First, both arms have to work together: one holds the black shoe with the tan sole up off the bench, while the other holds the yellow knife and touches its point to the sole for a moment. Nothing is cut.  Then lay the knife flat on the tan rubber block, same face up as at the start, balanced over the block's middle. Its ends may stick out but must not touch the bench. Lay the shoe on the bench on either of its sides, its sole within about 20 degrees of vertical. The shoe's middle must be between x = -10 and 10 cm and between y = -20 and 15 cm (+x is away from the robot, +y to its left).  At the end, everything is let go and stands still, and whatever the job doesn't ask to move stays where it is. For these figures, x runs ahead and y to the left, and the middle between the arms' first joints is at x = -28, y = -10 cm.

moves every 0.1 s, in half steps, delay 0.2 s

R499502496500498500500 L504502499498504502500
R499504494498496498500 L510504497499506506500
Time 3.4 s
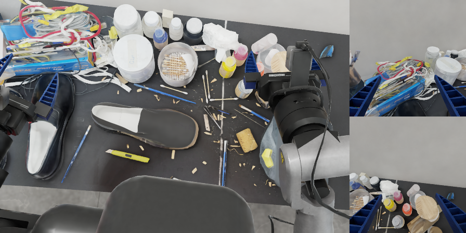C580 R555723322494556582600504505102e568718211 L426725315537525589592502461102e422714191

R500508486495490495500e556480493 L520508495496512513500e449478493
R500510482493486495500e571472491 L531512492492520517500e429472495
R501516474491480491500 L539518487491526523500
R498518470489476491500 L543520488489526526500
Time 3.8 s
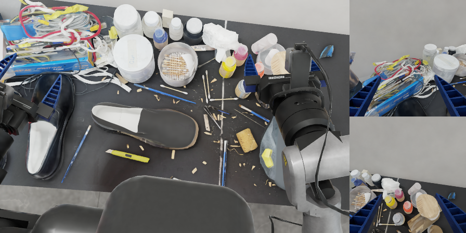C580 R554724320490558581599503510102e573716210 L429726314541529586589506455102e417712191

R502520467489476489500 L543516490489528526500
R503522465487476490500e573452488 L545514490491530525500e448488531
R503522465487476490500e580442492 L543516488491528525500
R505524465488474487500 L545516486492528527500
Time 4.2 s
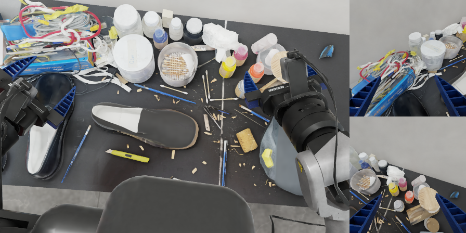C580 R553727314480565573596499528102e584710208 L437731312550544575577517438102e406709195

R499524464487474490500 L545514486492528527500
R502522466487476490500e551448501 L545514486491528525500
R502518467489476489500e553442505 L542514484491530525500
R502520466488474487500 L542516484491530525500
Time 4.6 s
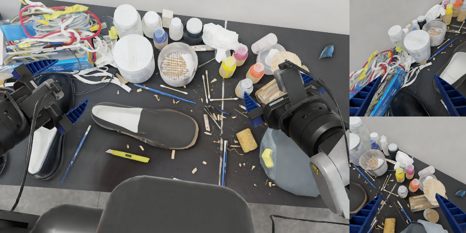C580 R552732307471573562589496546102e595701207 L445735309553559560559525423102e397707203

R500520466489474489500 L542514484491528525500
R500520466487474492500 L542514482491528525500
R500520468487474490500e535448518 L542512482493530525500e465472587
R500520468489474489500e535444520 L542512482493528525500e464464596
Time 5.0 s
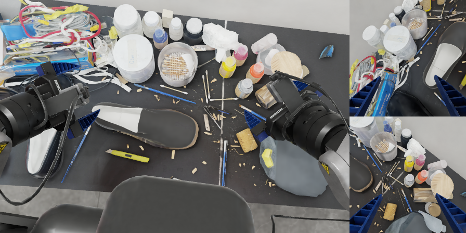C580 R551735299466580550578495562102e603692208 L453739305552573544537528411102e391706217

R502522466489474489500 L542516480492528527500
R500522466487476490500 L545518478492530527500
R498518470489478491500 L544516480493528523500e507474600
R497512476491480493500e517462522 L536514483492522519500e504468588
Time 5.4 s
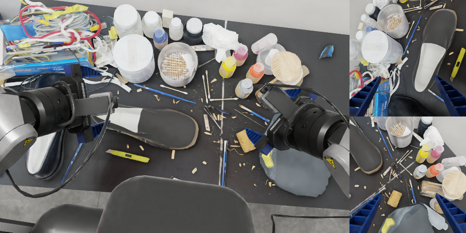C580 R551740291463587533563496578102e609683212 L462743299543586527510525404102e387700237

R499510480493484495500e517458520 L526512486494518517500
R505506491497492494500 L517506492497510508500
R501506494497494496500 L515504494499508506500e501476538
R499506492496494499500 L513508492497508508500e500468546
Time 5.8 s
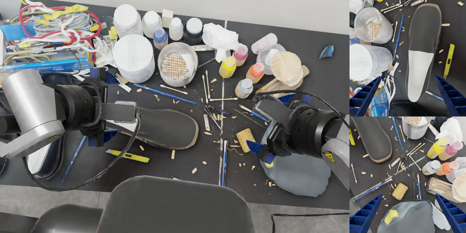C580 R550742287463589526554498584102e611678215 L468745297536591519497522402102e389697251

R501504492496494499500e508478511 L513506494497510508500
R501504494498494498500e509472511 L513504494499508506500
R503504496499496496500 L511504494499506506500e504476532
R501504494498496498500 L509504495499506504500e498466534
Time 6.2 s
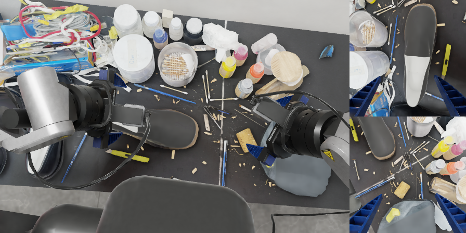C580 R550743286463590522551499586102e611676217 L470747295532593515490519402102e390693257

R499502494 L504502499499506506500
R501502496498496498500 L506504497499504506500
R501502496e503484510 L510504497499504504500
Re505484507 L506502497e499476520
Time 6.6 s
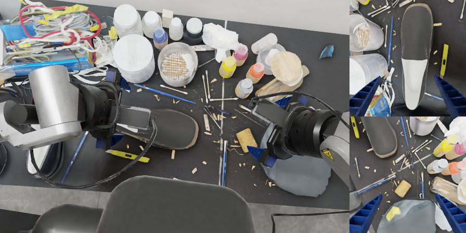C580 R550744285464591520548500588102e612674218 L472748294529595513486518403102e391690263

Le494472515
L496500503
hold
hold
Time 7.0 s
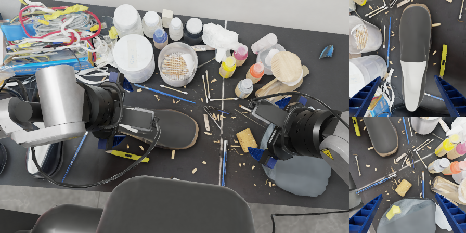C580 R550744285464591520547500588102e613672219 L473748293528595512484517403102e392687265

hold
L504508499
L508516499502500500500
L516536496504500499500e505498505
L517548492e505500507
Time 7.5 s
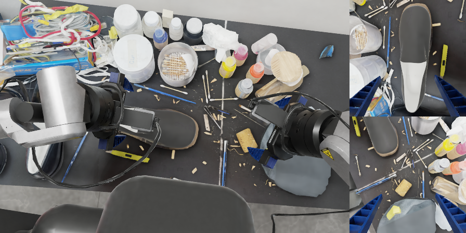C580 R550744285464591520547500588102e613672219 L474749294528595513484518403102e392688266

L509538493502500502500
L511528494
L513526492502500498500
L509526495e503496506
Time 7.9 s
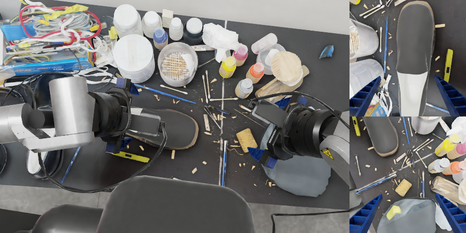C580 R550744285464591520547500588102e613672219 L476757293528595515485520403102e394689267

L507524493e504490512
L502516502502502502500
L504512499
L504506499
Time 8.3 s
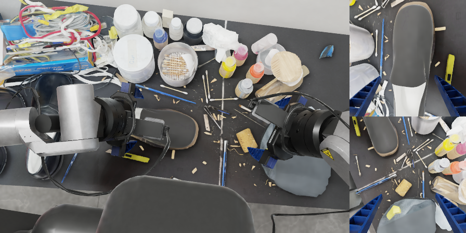C580 R550744285464591520547500588102e613672219 L478761292529594516485521403102e395689267

L504508497
L504510497
L505512495502500500500e503494508
L506512497e503492510
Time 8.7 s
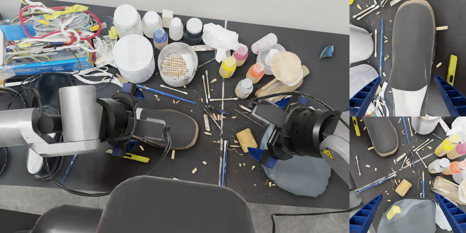C580 R550744285464591520547500588102e613672219 L479763292529594516484522404102e395689267

L500506500
hold
hold
hold
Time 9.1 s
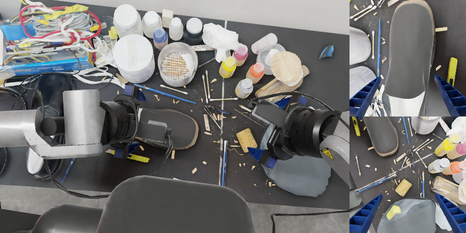C580 R550744285464591520547500588102e613672219 L479764292529594517484522404102e396689268

R500500500500500500460 L500500502500500500460
R500500500500500500460 L500500500500500500460
R500500500500500500460 L500500500500500500460
R500500500500500500466 L500500502500500500460
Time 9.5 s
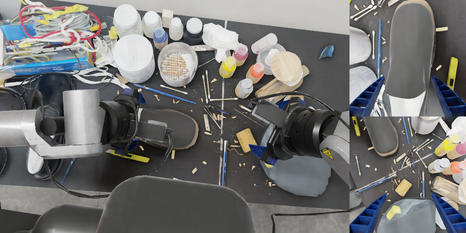C580 R550744285464591520547500588078e613672219 L479764292529594517484522404080e396689268

R500500500500500500478 L500500502500500500460
R500500500500500500492 L500500500500500500460
hold
hold
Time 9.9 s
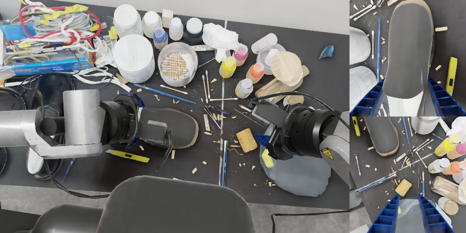C580 R550744285464591520547500588035e613672219 L479764291529594517484522404070e396689268

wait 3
L500498500
hold
L498486502
L496472503
L493456505497498496490
L489450506491496495490
Re503488506 L483454510483490494490e479448509
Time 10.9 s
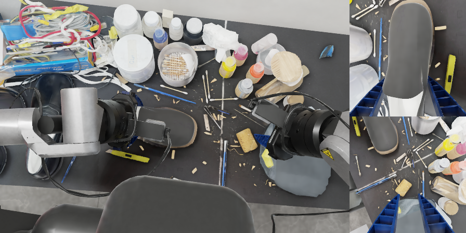C580 R550744285464591520547500588035e613672219 L478761291529594516485521403070e395686269

Re503488506 L483460510479486491490e476450505
L478470515474484489490
L477476511470482488490
R494502499 L478476513468480488490
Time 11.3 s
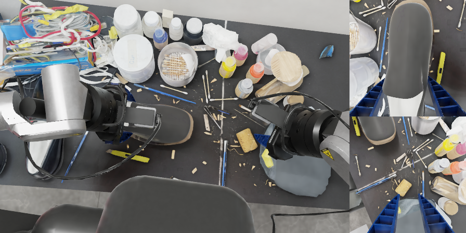C580 R550744285464591520547500588035e613671219 L474753292533594504493507400070e390678270

R488504498 L475478511468480488490
R461508495500494502500 L475480511468480488490
R439512494500490502500 L475480509468480488490
R424512492501490504500 L479482507472484490490
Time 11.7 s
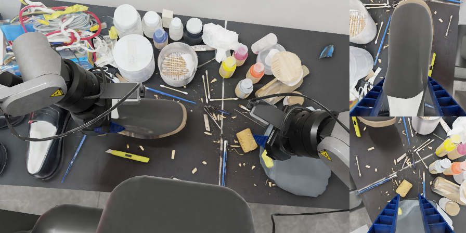C580 R549745284464591519547500588035e612672220 L470748293541590487505484401070e387674268

R422512492503490506500 L483486506477486491490
R422514492503490506500 L484486504477488493490
R449508493500494502500e488510530 L490492503485492496490
R449508493500492502500e486506534 L494492503487492494490
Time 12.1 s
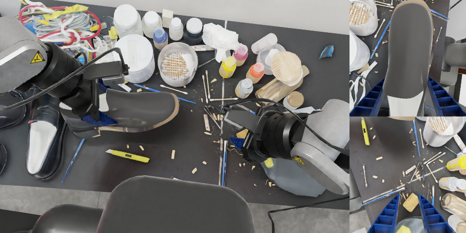C580 R535747283461590518542500591035e608680226 L465745295549583475514464408070e386673267

R441512496502490502500 L492486501483490492490
R424514490501490504500 L486486504479488493490
R449508493501494504500 L492490501485494494490
R449508493501492504500 L492492501485492494490e503490508
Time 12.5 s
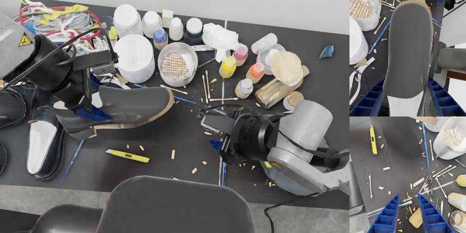C580 R523750282459590517537500593035e604685232 L463743296554578470519453413070e386674267

R439514494500492502500e473514540 L490488501481490492490e503488508
R424516490501490504500e464516547 L485486506479488495490
R451510494500492502500 L492490503485492496490
R451510492500494502500 L494490501485494494490
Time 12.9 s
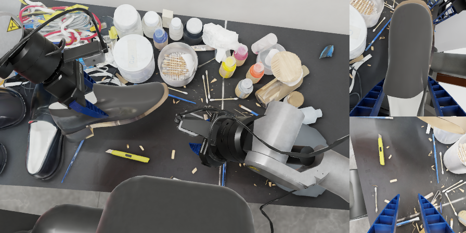C580 R510752281456588515532500595035e597691238 L460740296561571464522441423070e387673268

R440514492500494502500 L490486501481492490490
R425516484501492504500 L487484506479488491490e506492511
R452512490500494502500e474502530 L494488503487492494490e503484510
R452512486e474498532 L490490503488494498490
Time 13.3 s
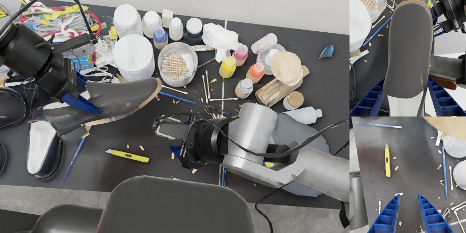C580 R500754279454588514528500596035e590695243 L458739297566564460523432431070e388674269

R446516487502496500500 L488486504481490494490
R433516479500492502500 L488486504479490493490
R454514484 L492490501485492494490
R462512489 L496492501487494494490e507490509
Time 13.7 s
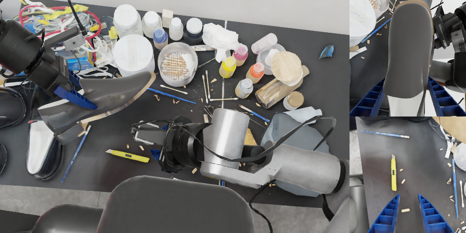C580 R488757277453587513526500597035e583698248 L455736298571557457525424440070e389673270

R466512490500498500500e478498519 L494490499487494494490e508488513
R466510488e481494523 L490492501490496497490
R475508493 L494492501492496497490
R479506493 L496494501492496499490
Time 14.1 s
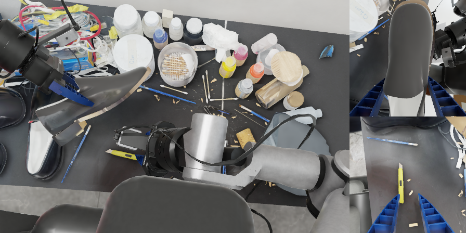C580 R480759275452587512524501597035e576700251 L454735298575550456524418449070e390673272

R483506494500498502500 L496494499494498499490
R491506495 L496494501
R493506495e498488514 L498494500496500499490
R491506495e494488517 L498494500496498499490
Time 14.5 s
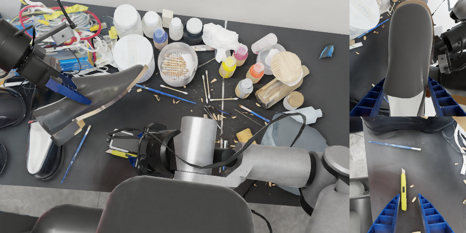C580 R476760274451587512523500597035e573700253 L453734299576547456525415453070e391670274

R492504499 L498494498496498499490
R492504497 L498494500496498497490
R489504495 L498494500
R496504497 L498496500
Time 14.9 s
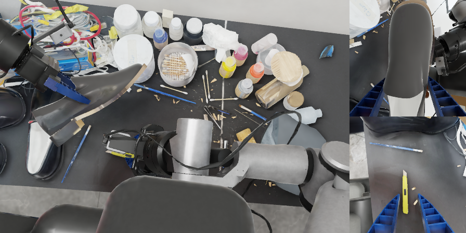C580 R474761273451586511523500597035e572699255 L453734299578545456524414455070e392669275

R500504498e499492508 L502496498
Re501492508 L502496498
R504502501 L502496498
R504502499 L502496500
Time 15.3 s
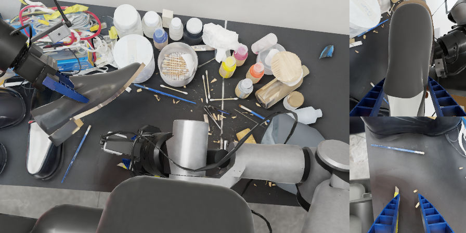C580 R473761273451586511523500597035e571699255 L452734299578545456525414456070e393667276

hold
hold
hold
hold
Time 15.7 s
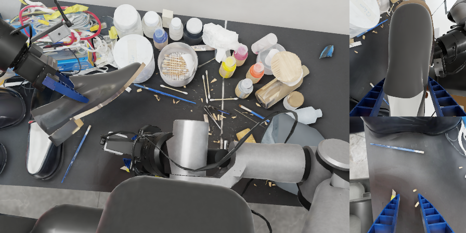C580 R473761273451587511523500597035e571699256 L452733299578544455524413456070e394667277

R507504489499500496500
R515506478499502490500
R522508467498504488500
R518506465496504488500
R516506468497502490500e492484519
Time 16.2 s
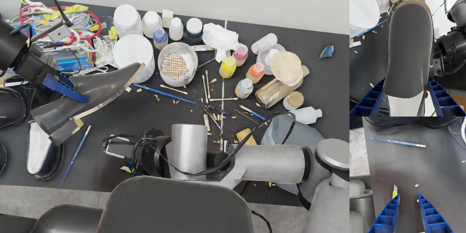C580 R476762270456589512525500597035e571699256 L452733299578544455524413456070e394667277

R511504476497502492500e493476527
R514504484499500492500
R509502491
R505502489499500496500
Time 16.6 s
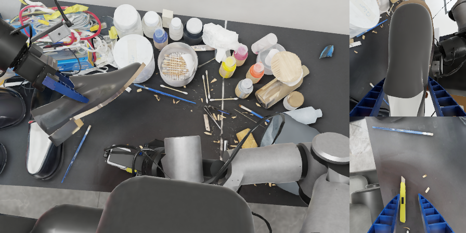C580 R480764264463592510528500596035e570697259 L452733299578544455524413456070e394667277

R505502489e493476525
R502500488499502496500e492470531
R509502493
R507502491499500496500
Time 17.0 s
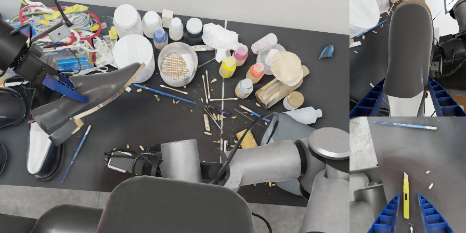C580 R481764262465593510529501596035e569695261 L452733299578544455524413456070e394667277

R503502492e492480519
R499500496e492480519
hold
hold
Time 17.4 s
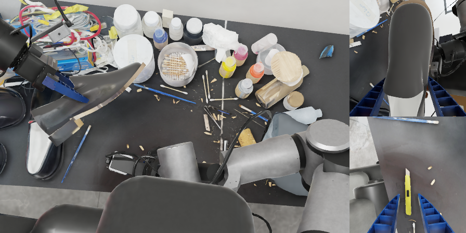C580 R482764261467594510530501595035e568692264 L452733299578544455524413456070e394667277

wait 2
R500508498
R500514498
R500522498
R499524496e493494507
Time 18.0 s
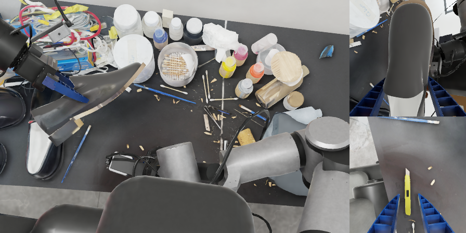C580 R482766261467594510529500596035e568691265 L452733299578544455524413456070e394667277

R499524494e491492509
R500516500
R498512500
R496510501
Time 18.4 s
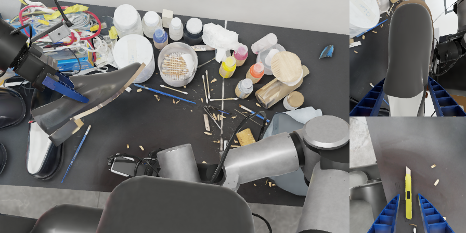C580 R483770260467594510529500596035e568690265 L452733299578544455524413456070e394667277

R498512498
R497514496
R497512496e493496505
R498508498e491494507
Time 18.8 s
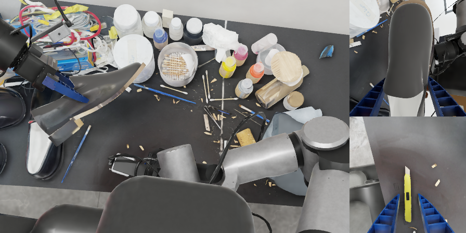C580 R483772260467594510529500596035e567691265 L452733299578544455524413456070e394667277

hold
hold
hold
hold
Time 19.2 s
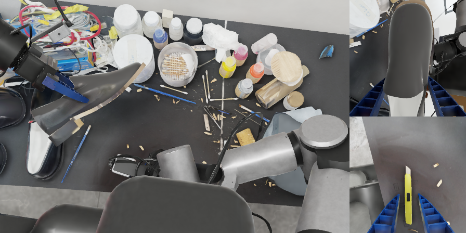C580 R483773260467594510529500596035e567690265 L452733299578544455524413456070e394667277

R498500498500500500466
R498500498500500500466
R500500500500500500481
R500500500500500500490
R500500500500500500489
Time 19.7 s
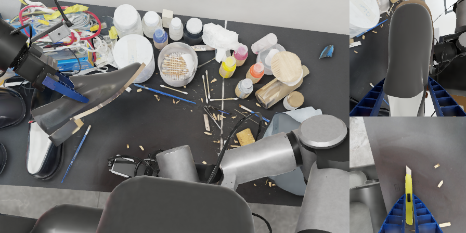C580 R482773260467594510529500596012e567690265 L452733299578544455524413456070e394667277

R500500500502500500489
hold
hold
hold
hold
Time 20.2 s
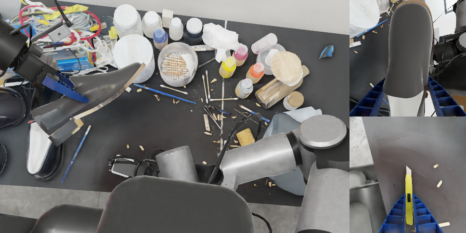C580 R482773260467594510529500596012e567690265 L452733299578544455524413456070e394667277

R500494502
R501486506
R502470516503504504490
R505460526505508507490
R507450537508512513490
R509444549510514517490
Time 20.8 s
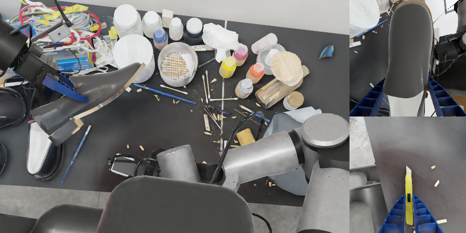C580 R482769261465593511531500595012e569689266 L452733299578544455524413456070e394667277

R510444561511518521490
R511446567511522525490
R516442575513524524490
R518438576513524524490
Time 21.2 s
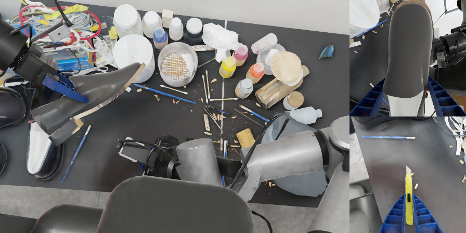C580 R483758271455587522541498591012e578685263 L452733299578544455524413456070e394667277

R515440571511520523490
R514448561509518519490
R510464545508512511490e523504477
R508476529505508507490e514510480
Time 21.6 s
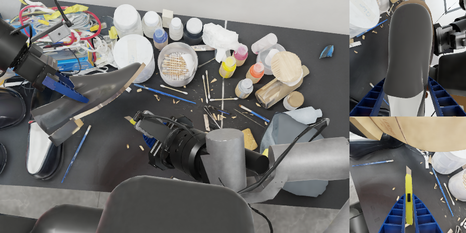C580 R486746285445576536555500584012e588682258 L452733299578544455524413456070e394667277

R506488513501506504490
R503496506
hold
hold
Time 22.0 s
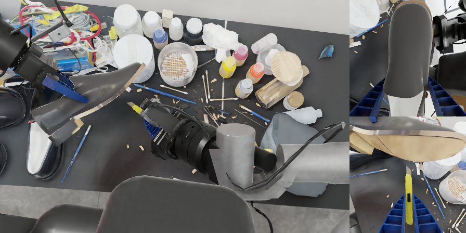C580 R487742290444572541559500581012e591682255 L452733299578544455524413456070e394667277

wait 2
R497496506
R493494511
R490494515
R488494516
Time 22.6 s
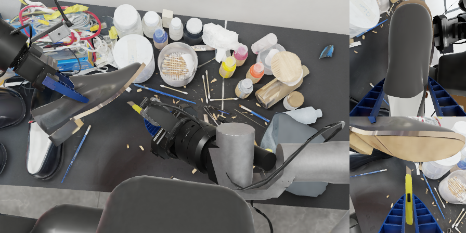C580 R486742291444572541559500581012e590682256 L452733299578544455524413456070e394667277

R490494513
R492494513
R493496511
R491494511e494506501
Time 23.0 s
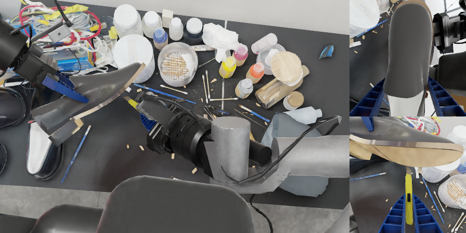C580 R484741294444572541559500581012e588682258 L452733299578544455524413456070e394667277

R493496507e496508499
R495498505
R497498504
R497498504
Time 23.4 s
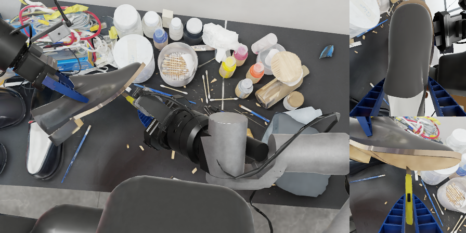C580 R483740295444572541559500581012e587682259 L452733299578544455524413456070e394667277

R499498504
R498498502
R498496502
R498496502
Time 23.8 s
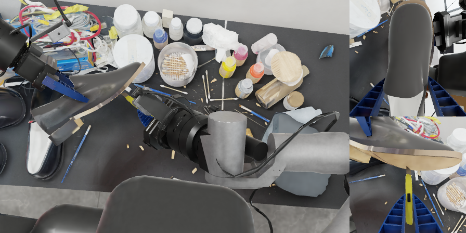C580 R483740295444573541559500581012e587683258 L452733299578544456524413456070e394667277

R498498502
R498498502
R498498502
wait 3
R504500497
R509502495
R522510485
R536518479498502498490
R553528473493510495490 L500502502
R563532470491516495490 L500502502
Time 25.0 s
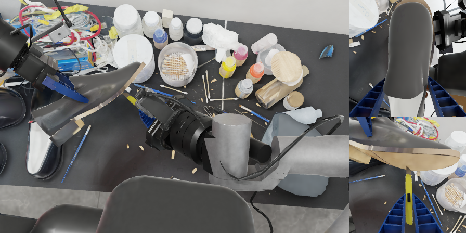C580 R486740294444571542559500581012e590683256 L452733299578544455524413456070e394667277

R571536471487522494490 L509506495
R577538474485528492490 L519508489
R548524484489518493490e515522460 L513506490e503490504
R548522484489518493490e512526456 L522512485e500490502
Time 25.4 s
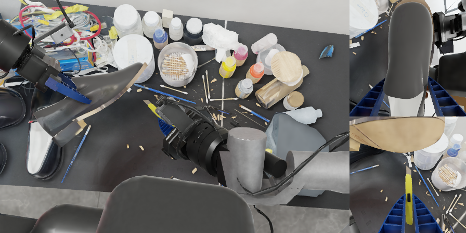C580 R496745290451575544569502573012e595683249 L454733298578544455524413456070e393666277

R560526480485526496490 L539518475
R548522482489520495490 L531510478
R551522485489520493490 L531512476
R562526482487526494490e510520456 L547520472
